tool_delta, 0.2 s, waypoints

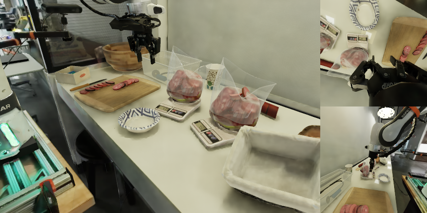R -63 225 821, 6 99 8, -84 0 54, 62. Camera 416, -2 47 88, 100 3 0

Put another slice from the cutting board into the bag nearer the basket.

R498577528501495507499
